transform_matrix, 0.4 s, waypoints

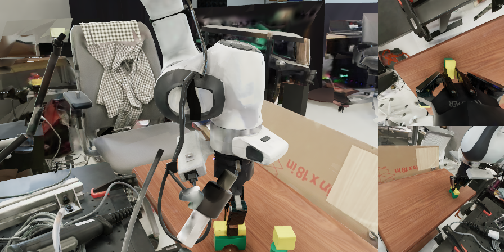R 484 -80 49, 0 0 -100, 33 94 0, 28. Camera 197 -553 479, 36 85 -38, 92 -39 0
matrix: -0.944 0.329 -0.001 0.484 0.329 0.944 -0.002 -0.080 0.000 -0.002 -1.000 0.049; gripper: 0.028

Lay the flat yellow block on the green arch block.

matrix: -0.945 0.326 0.000 0.486 0.326 0.945 -0.005 -0.081 -0.002 -0.005 -1.000 0.047; gripper: 0.000
